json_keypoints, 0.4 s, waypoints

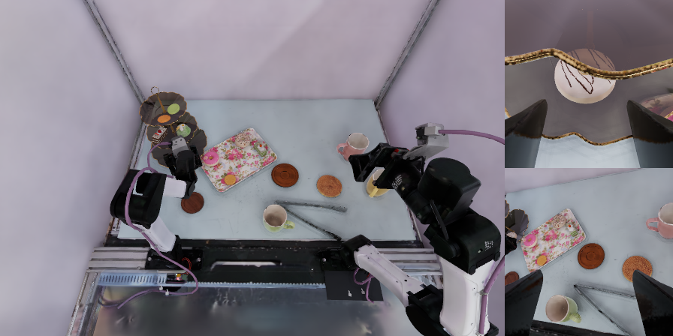R 156 -258 428, 94 20 -26, 12 -94 -31, 84. L 395 323 53, 85 39 -36, 41 -91 -3, 76. Camera -176 9 951, 51 2 -86, 1 -100 -2
{"right": {"points": [42.6, -282.5, 459.2, 149.6, -209.0, 443.6, 161.9, -307.1, 411.7]}, "left": {"points": [293.4, 275.6, 95.9, 414.6, 279.2, 51.6, 375.3, 366.3, 54.0]}}

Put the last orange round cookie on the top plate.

{"right": {"points": [42.6, -282.5, 459.3, 149.6, -208.9, 443.7, 162.0, -307.0, 411.9]}, "left": {"points": [274.8, 266.1, 115.8, 398.5, 267.8, 78.3, 359.8, 355.4, 77.0]}}
